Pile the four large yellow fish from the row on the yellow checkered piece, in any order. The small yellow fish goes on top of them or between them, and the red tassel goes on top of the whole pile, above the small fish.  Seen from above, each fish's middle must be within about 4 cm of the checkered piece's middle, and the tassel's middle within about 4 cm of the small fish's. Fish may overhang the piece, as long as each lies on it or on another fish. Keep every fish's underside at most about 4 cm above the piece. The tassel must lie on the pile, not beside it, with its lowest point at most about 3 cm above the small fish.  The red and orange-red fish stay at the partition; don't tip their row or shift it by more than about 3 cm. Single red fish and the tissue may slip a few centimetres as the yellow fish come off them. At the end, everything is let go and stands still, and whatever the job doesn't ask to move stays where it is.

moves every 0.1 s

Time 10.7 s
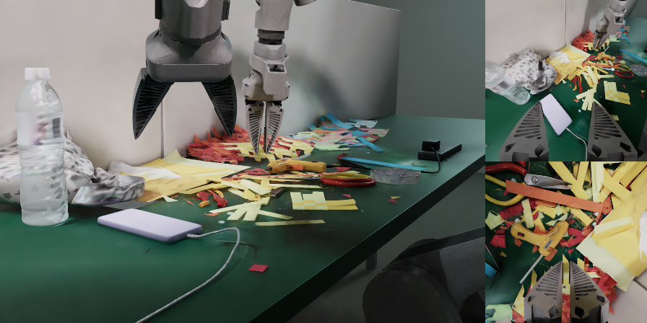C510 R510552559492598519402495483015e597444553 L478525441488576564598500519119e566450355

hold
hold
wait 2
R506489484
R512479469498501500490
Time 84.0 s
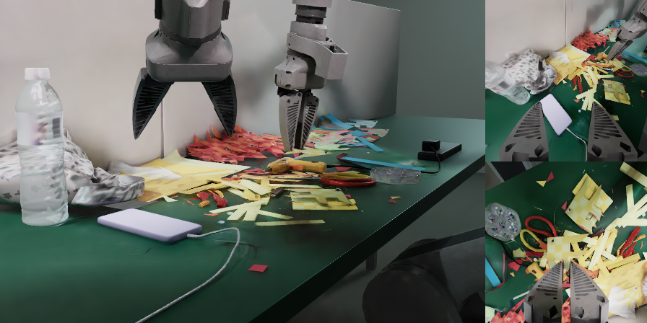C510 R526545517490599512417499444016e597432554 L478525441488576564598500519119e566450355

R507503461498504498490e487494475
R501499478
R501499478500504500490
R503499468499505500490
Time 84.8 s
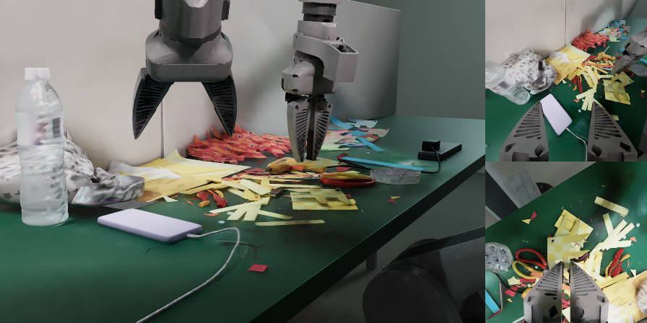C510 R528546494493599510412498453016e591434540 L478525441488576564598500519119e566450355

R507509468499504498490
R506519478
R504527485
R504520492
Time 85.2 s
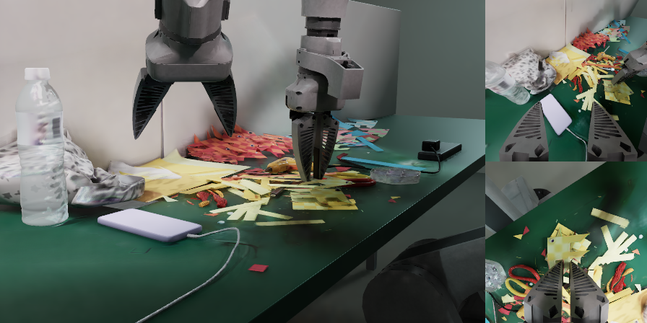C510 R530553485495599509410500455016e589440533 L478525441488576564598500519119e566450355

R502512497
R499510501
R499507501500501501518
R500503501500500501518
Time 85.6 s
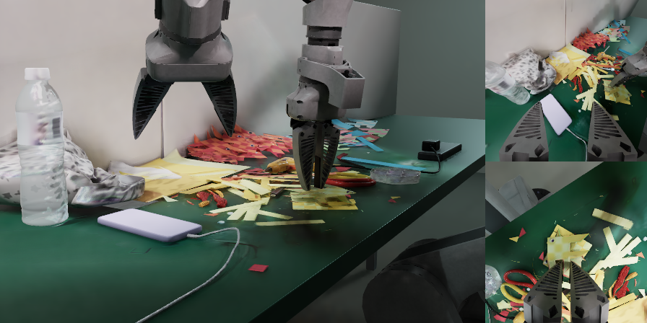C510 R530556485495599509410499456023e589442533 L478525441488576564598500519119e566450355

R500501502500500500515
R499501502
hold
hold
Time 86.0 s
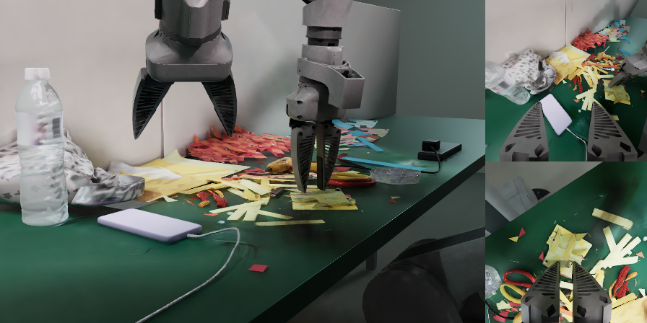C510 R530556485495599509410499456031e589442533 L478525441488576564598500519119e566450355

hold
R500493501
R500485500
R499474500
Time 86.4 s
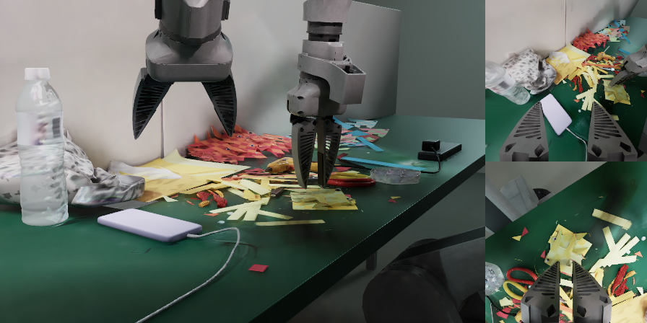C510 R530553485495599509411499455031e589440533 L478525441488576564598500519119e566450355

R499469500
R498479501
R498491501
R500497500
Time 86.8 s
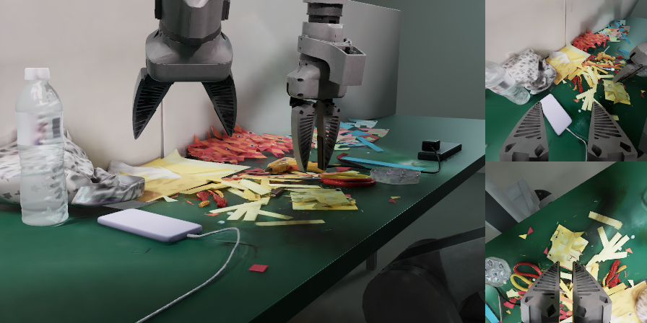C510 R530547485495599509411499455031e589436534 L478525441488576564598500519119e566450355

R500497499
R500498499
hold
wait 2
R505491511
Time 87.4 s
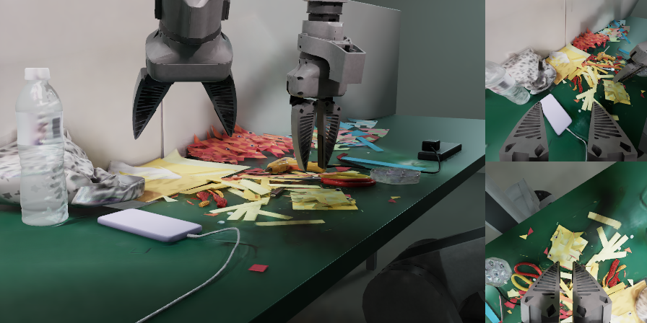C510 R531546486495599509410499455031e589435535 L478525441488576564598500519119e566450355

R509482522
R508477529
R504485518
R505490518498504501512 L494503513499495499493
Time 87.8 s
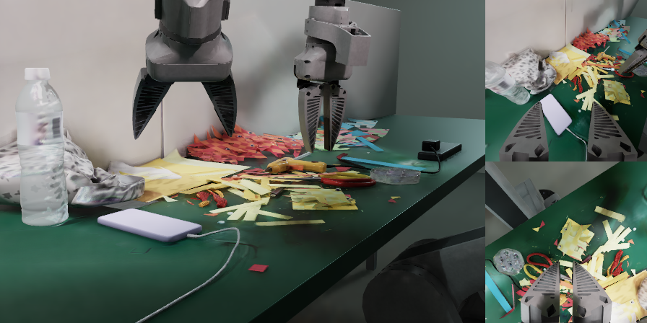C510 R535540494495600508410499456034e593428544 L477526441487576564598499521117e565449356

R511491524495507500512 L488506527498490498493
R512488531495509500506 L486504533497489498500
R506492520497506501500e513485519 L490498519498494500500
R506496518496506501514e513489518 L488496519498494501492e488504509
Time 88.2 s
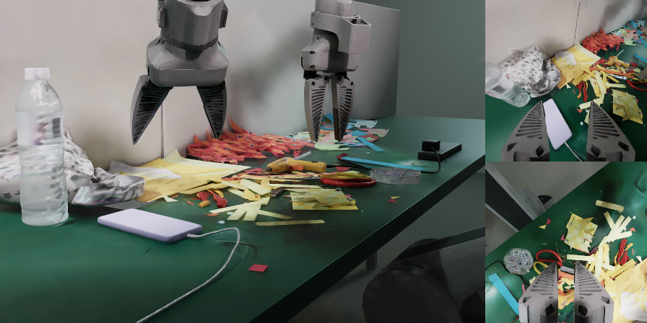C510 R539536503496600503406497466045e599424554 L474530451482579559594497533109e560447360

R509498522495508500514 L487504528498490499492e481506515
R511499526494510499508 L480492537499489501500
R507500517496507500500 L482487522499493502500
R507500517496507500515 L481484522500493503492e484514513
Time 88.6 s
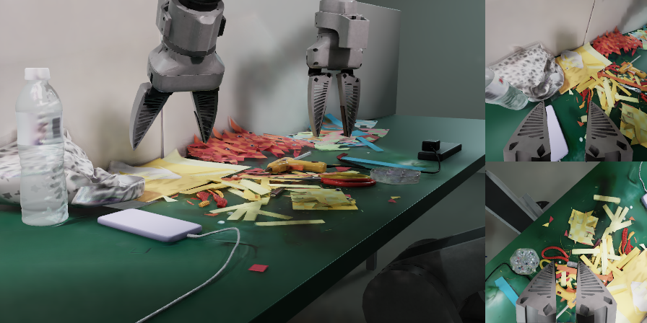C510 R543536510496600496403495476058e606423564 L469532461476581553589497545101e552449366

R511500521495509500514 L485498529498490500492e477530521
R512499527494511500508 L484494541500490499500
R507499517496507500500 L485484530502494501500
R506500516496506500514 L488490528501494500492
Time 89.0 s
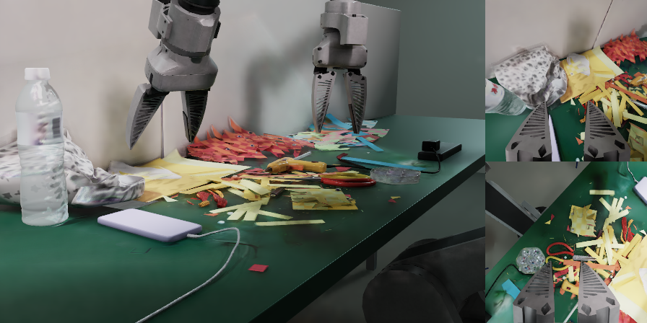C510 R547535517496599490401495488071e614424572 L464533471470583548583498556093e544459375

R510500520494508500514 L488503530498490499492e478506529
R513500525493511500508 L487500538499489499500
R507500515496507500500e520510515 L484493522500492501500
R507500515496506500514e520511513 L486494525500493500492
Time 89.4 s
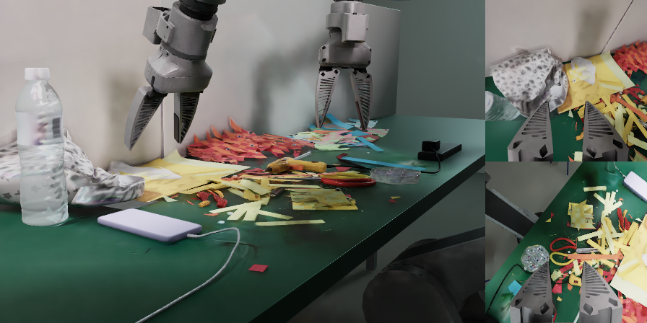C510 R550534524494598483400494500084e624426579 L460535481466584541575498566084e536462387

R512502520494508499514 L488504529498490498492e481503535
R514502525493510499508 L485501536498489499500
R509502514496506499500 L488495525500494500500
R510502513496507499514 L492499528501494499493
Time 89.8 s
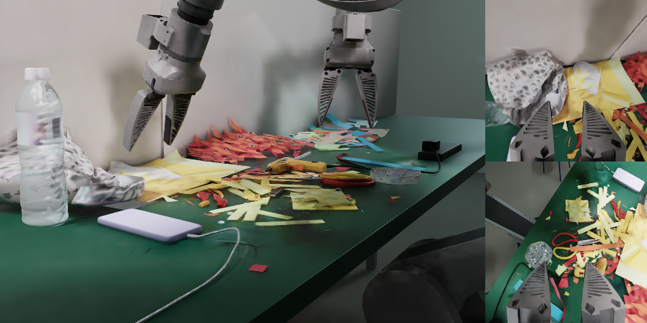C510 R554534532493597477401495511097e634429584 L456537491463586534566499575077e530463400

R513501518494509499514 L488505530499491499493e487491534
R514501524493510500508 L489505539499490498500e486486541
R508500514495506500500e523511507 L485493522500492500500
R508499514495507500514e522512506 L490500524501496500500
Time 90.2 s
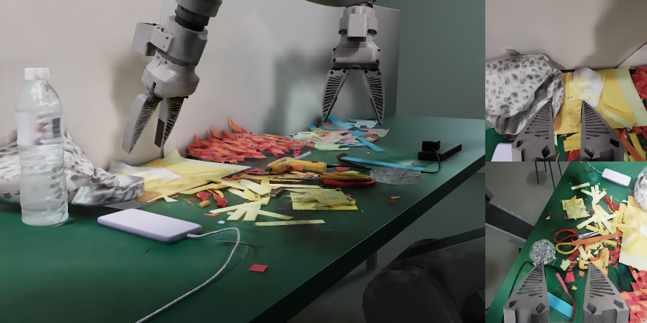C510 R558533538490595470403497523109e644432587 L452540501461588528557499582071e526460413

R512502520494509500514 L489513527500495500500
R514503523494509499508 L490515530500495499500e495487534
R510503515496506499500 L495508522e495485523
R504502506 L490500516
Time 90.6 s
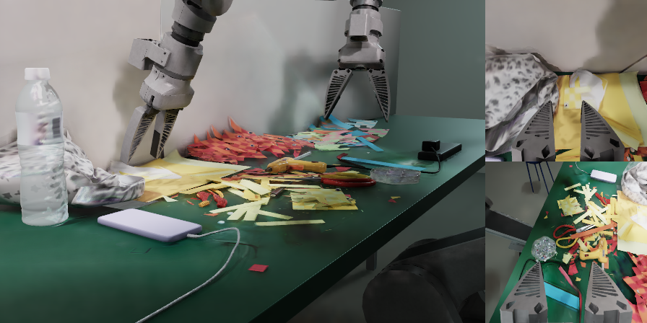C510 R561533545487593466406499533119e652435589 L449546510461588525553500585071e525457423

R503503500 L493507515
R502503499 L495510514
R502503499 L496508512
R502503499 L497506509
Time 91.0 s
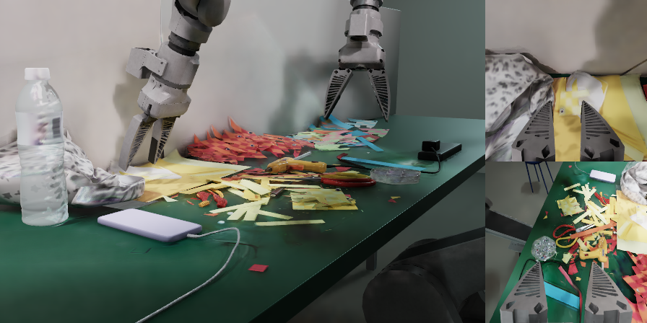C510 R562533546487593466406499533119e653435589 L447550514461588525553499585071e525456429

R502503498 L497504507
R502503499 L497503506
R501502499 L498502506
L498503505
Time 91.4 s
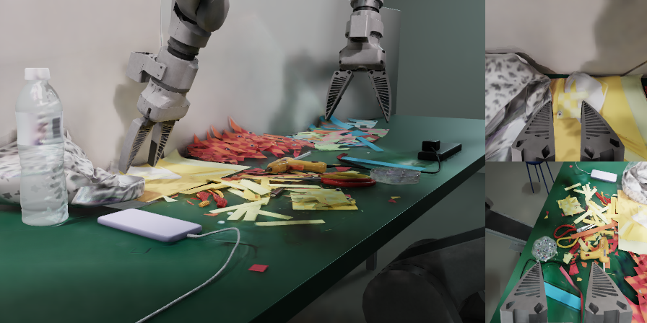C510 R562534545487593465406499533119e653436589 L447552516461588526553499585071e525455432

L498503505
L497503505
L498501504
L499499503
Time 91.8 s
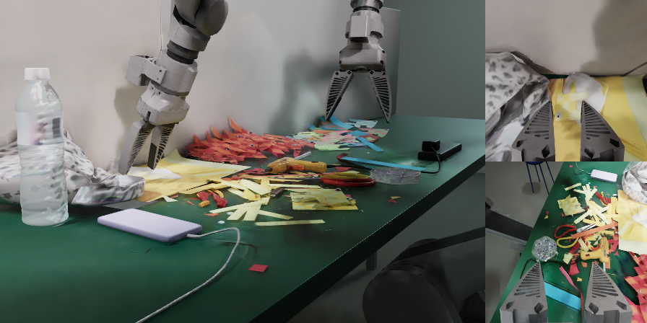C510 R562534545487593465406499533119e653436589 L446553517461588526553499585071e525455434

L499499502
L498499501
L498499501
hold
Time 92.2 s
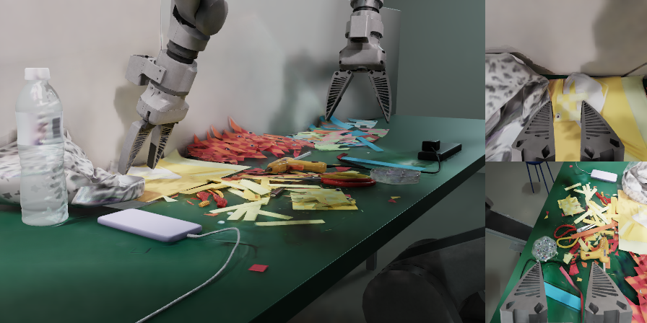C510 R562534545487593465406499533119e653436589 L446553517461588526553499585071e525455434

hold
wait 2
L500502500
L500505499499500499500
L499507499
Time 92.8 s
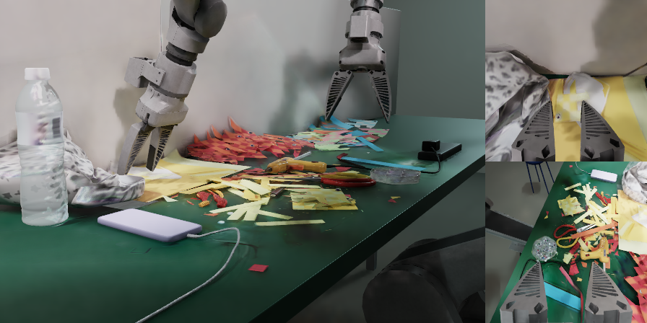C510 R562534545487593465406499533119e653436589 L446554517461589525553499585071e525454435

L499505501
L499504501
L499504501
L499503502
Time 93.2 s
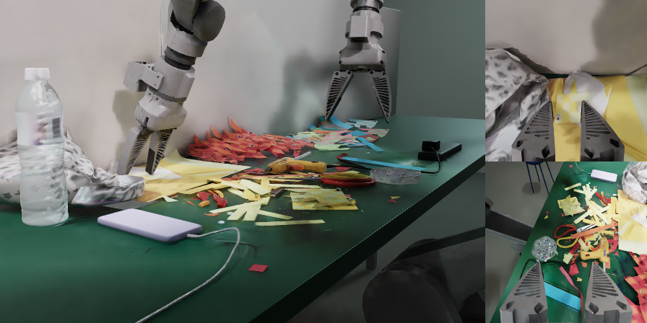C510 R562534545487593465406499533119e653436589 L445556518461589525553499585071e526454437

L499503502
L499503501
L500503500
L501502499500500500490
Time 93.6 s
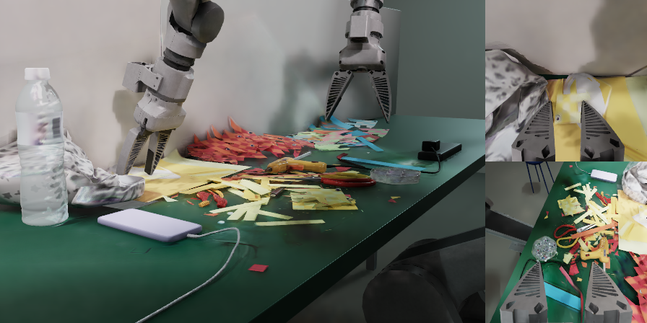C510 R562534545487593465406499533119e653436589 L445556518461589525553499585069e526453438

L501502499499500500490
L500502497499499499481
L500502497499499500481
L500502496499500500484
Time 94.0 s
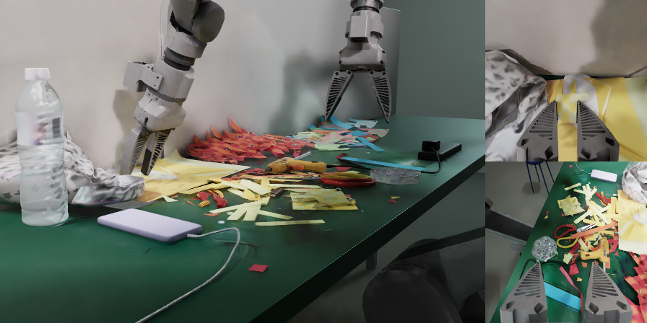C510 R562534545487593465406499533119e653436589 L445556519461589525553499585048e526453439

L501502497499500500488
L501502497500500500490
L501502497500500500490
L501503497499500499490e500498502
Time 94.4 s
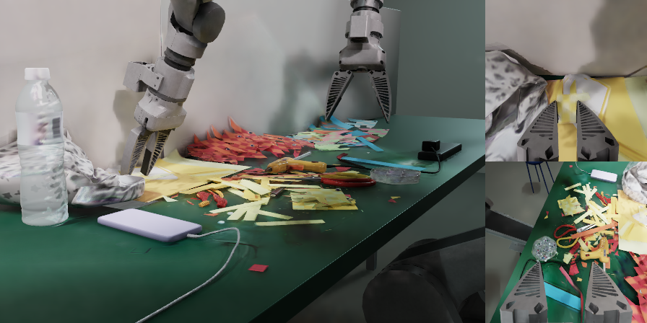C510 R562534545487593465406499533119e653436589 L445556519461588526553499585047e526454438

L501502497e500497504
L501501497
L501502497
L501502498
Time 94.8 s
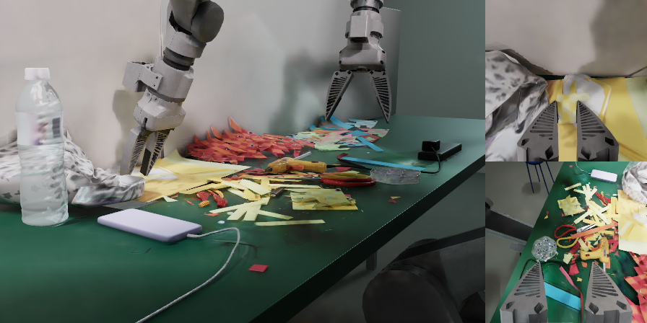C510 R562534545487593465406499533119e653436589 L444556519461589525553499585047e526453439

L500500500500500500490
hold
hold
hold
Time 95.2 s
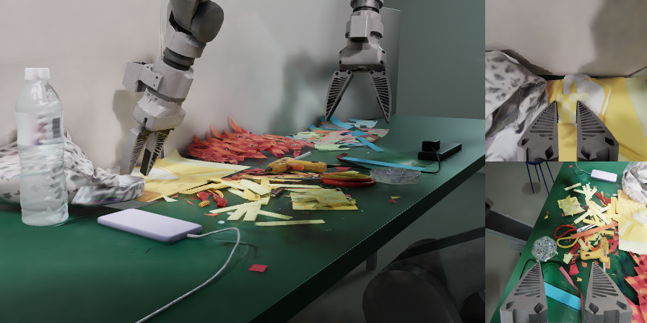C510 R562534545487593465406499533119e653436589 L444556519461589525553499585047e526453437

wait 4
L510479495500501500509
L519458491500503500500
L526471484499508500500
L530490482499511500500
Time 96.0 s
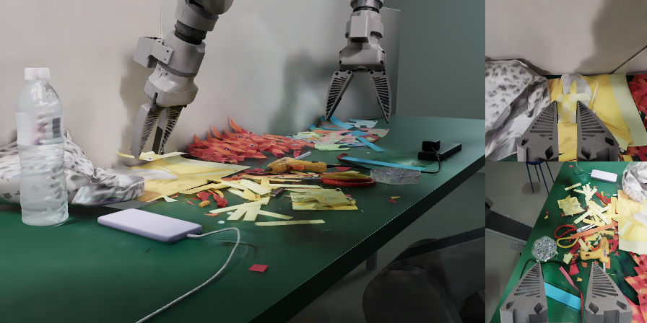C510 R562534545487593465406499533119e653436589 L453544515463588528559499581047e525456426

L532499480499511500500
L522500485500508500500
L523501486500508500500e501492473
L530500486500511499500e502487469
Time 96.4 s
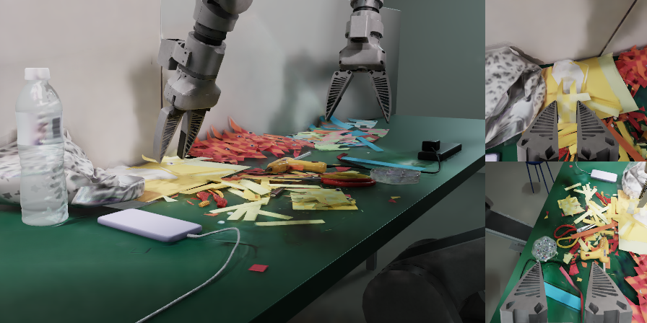C510 R562534545487593465406499533119e653436589 L465545509468589533570499571047e526457413

L526494483500511500500
L519497487500508500500
L524501487500509500500
L529500485500511500500
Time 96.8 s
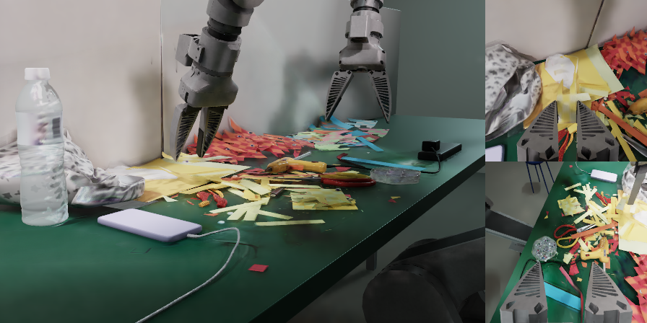C510 R562534545487593465406499533119e653436589 L474544504472589537579499561047e527454402

L533501482500512500500e507484470
L522501486500508500500e505483479
L516494488500507501500
L525495487500510501500
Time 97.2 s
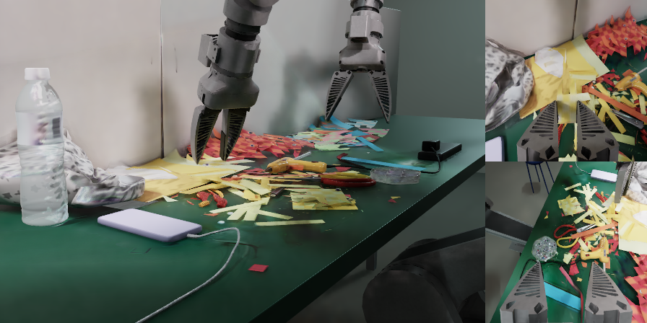C510 R562534545487593465406499533119e653436589 L485544499478589540587500549047e530450393

L533499483500513500500
L523501486500509499500
L523501486500508499500
L528499486500510500500
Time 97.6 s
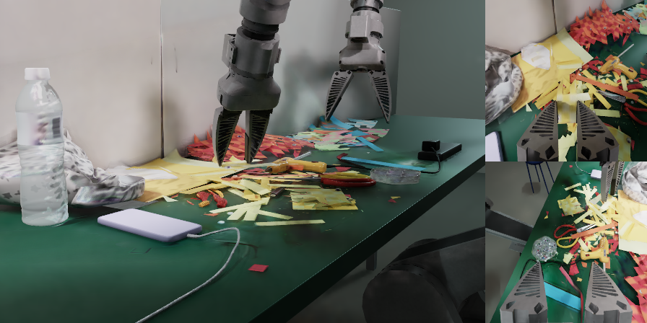C510 R562534545487593465406499533119e653436589 L496545493484589543593499536047e534446385

L532499484500512500500
L522499489500508500500
L522499489500508500500
L528498488501511500500
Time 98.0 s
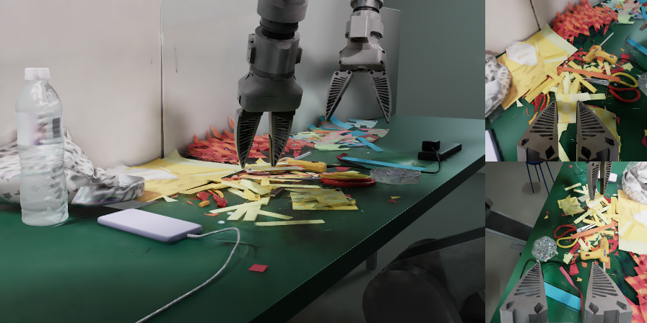C510 R562534545487593465406499533119e653436589 L507545488490589545598500522047e539442379

L533498484501512500500
L523499488500508500500
L523504488500507499500
L529507487500509499500
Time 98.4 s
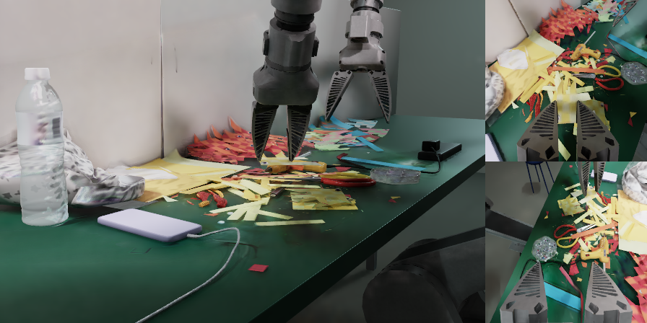C510 R562534545487593465406499533119e653436589 L513541485493588547600503510047e544438373

L541521479498509497500
L545536477497507496500e519518486
L543543478497505495500e515517488
L537538483498503495500e511517491
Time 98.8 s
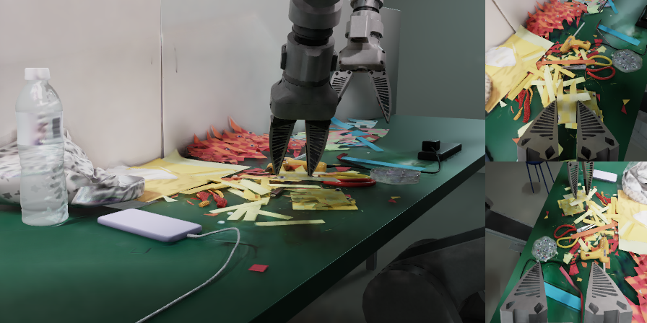C510 R562534545487593465406499533119e653436589 L522548479496588546600503503047e550443369

L526528489498501495500
L513517497500500497500
L503505502501500499520e502515498
L500501502500500499520e501513498
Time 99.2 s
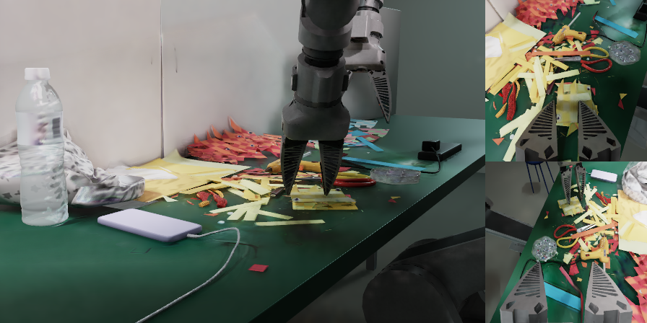C510 R562534545487593465406499533119e653436589 L527555477499589545600500502060e551447367

L503500501500500499512
L499497502
hold
L501499502
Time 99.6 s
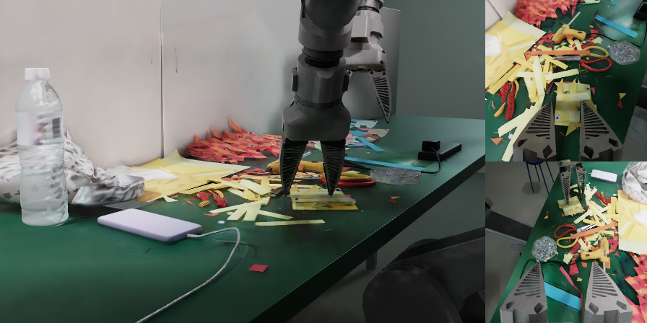C510 R562534545487593465406499533119e653436589 L526555477499589545600500502066e551448367

L501499502
L501491502
L501484501
L500479498e505508496
L502477496e505512495
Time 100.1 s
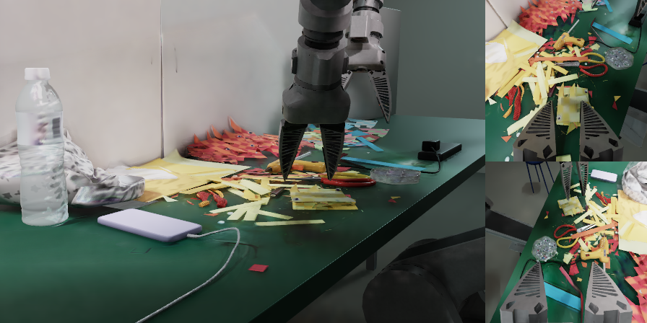C510 R562534545487593465406499533119e653436589 L526547478499589546600500502066e552449366

L503487498
L501497499
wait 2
L501501498
L501501498
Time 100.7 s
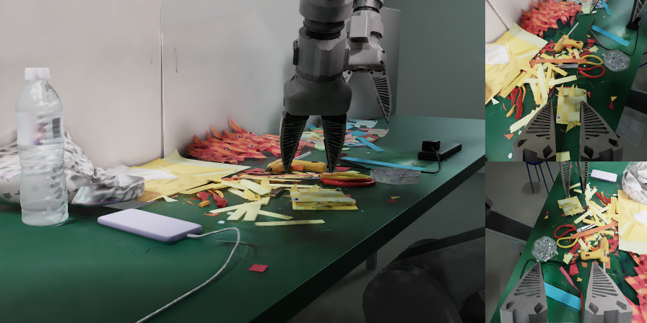C510 R562534545487593465406499533119e653436589 L527545478499589546600500502066e552450366

hold
hold
L485500500495498499496
L470500500490496499500
L447487506489494503500e458493540
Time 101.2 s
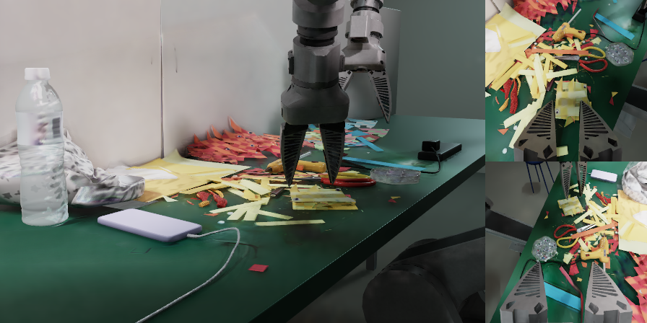C510 R562534545487593465406499533119e653436589 L526550475503593537600495504062e546451371

L442481511489494503494e453469548
L436480510487494504495e451450555
L432479508486493504500e454439560
L425479506485493505495e458437566
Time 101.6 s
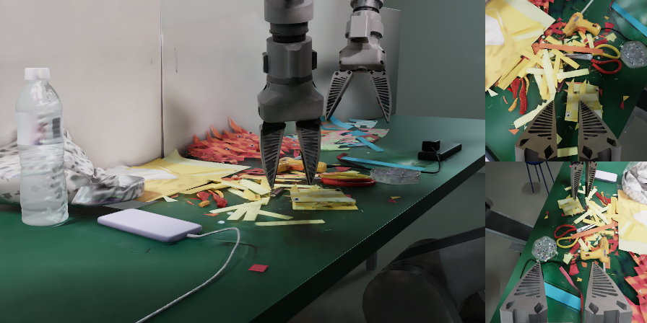C510 R562534545487593465406499533119e653436589 L517551477505596527599492509055e534444385

L433477504488494506495e470443553
L429478502488494507500e475448556
L430478505489494507500e481456555
L450478512495496505500e490471538
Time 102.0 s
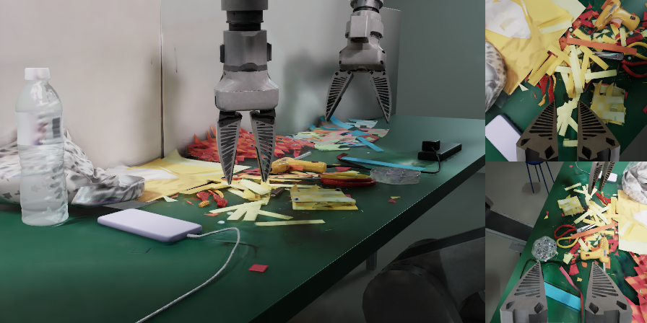C510 R562534545487593465406499533119e653436589 L498548477501599511599497517051e526431403

L471492510499499503500
L479504504
L482507504
L485506504e499490514
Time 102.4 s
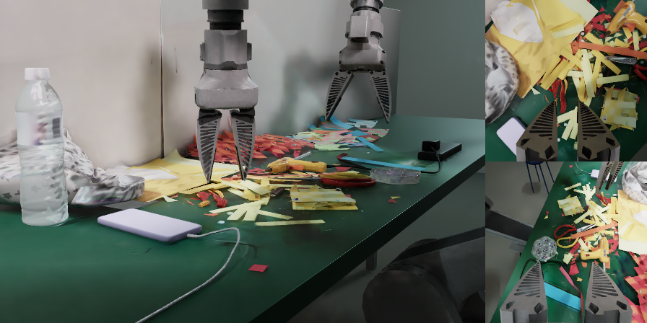C510 R562534545487593465406499533119e653436589 L491550477500600509598498517051e524428409

L488505503500500501500e499488515
L484496509
L488499506
L492502502
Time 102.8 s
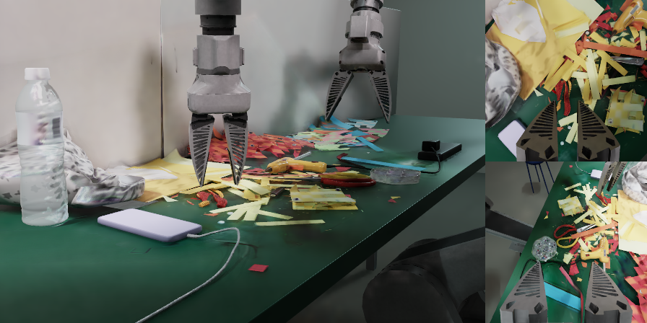C510 R562534545487593465406499533119e653436589 L488551478499600510598499518051e524425413

L492502501500500501500
L492503501e500492511
L492503501e500491512
L489495508
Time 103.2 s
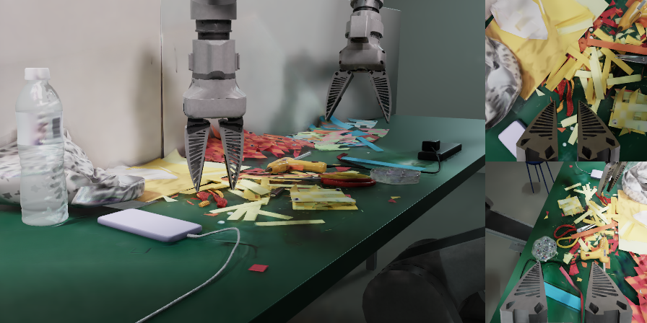C510 R562534545487593465406499533119e653436589 L486553478499600509598499518051e524424416

L494497505
L497500502
L498500501
L498500501
L498500501
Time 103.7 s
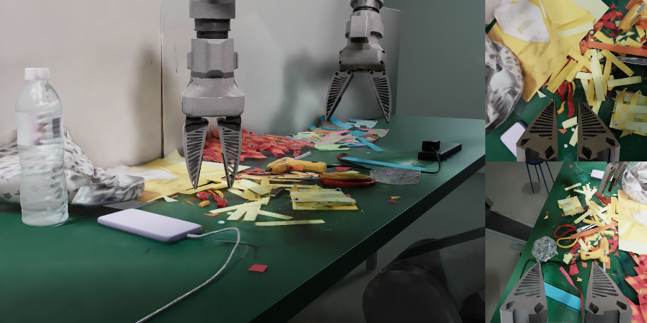C510 R562534545487593465406499533119e653436589 L485552479499600509598500517051e524423416

hold
hold
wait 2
L500501502
L500502503499501500500
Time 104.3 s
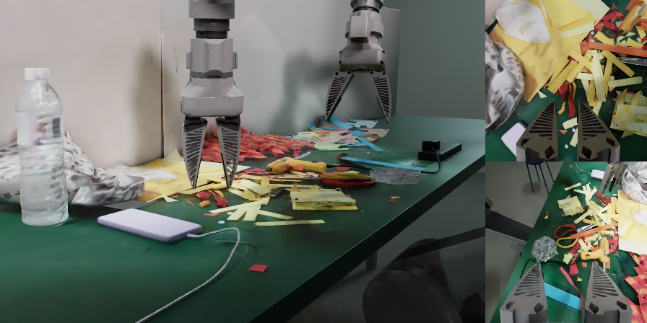C510 R562534545487593465406499533119e653436589 L485552479498600509598500517051e524423416

L502503505
L502505505
L502504503
L501502503e501494506
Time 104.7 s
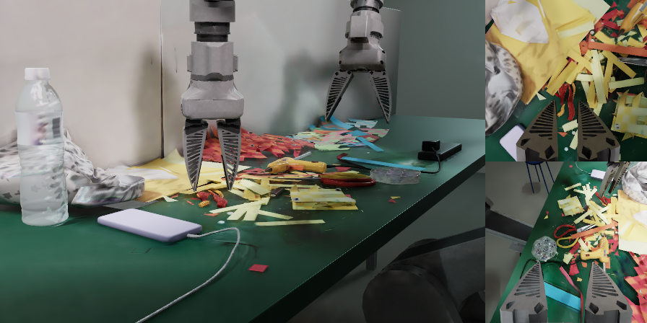C510 R562534545487593465406499533119e653436589 L486554480499600508599500517051e524424419

L501500502e501493505
L497495505
L499498503
hold
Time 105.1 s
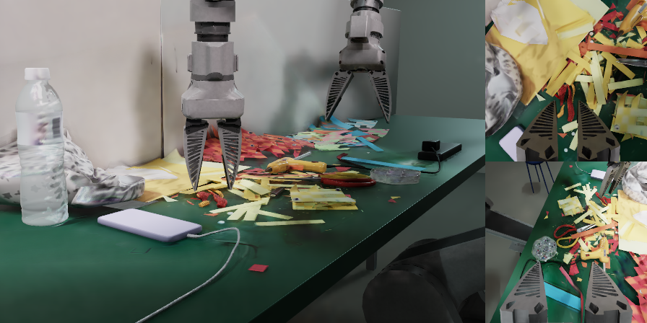C510 R562534545487593465406499533119e653436589 L485554481499600509599500517051e524422420

hold
hold
L501503499
L501505500
L501505500
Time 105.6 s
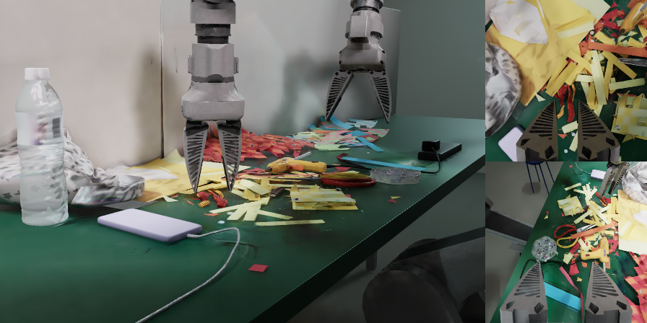C510 R562534545487593465406499533119e653436589 L485555481498600509599500517051e524423420

L501504500
L500504500
L500504500e501496505
L501504500e501495506
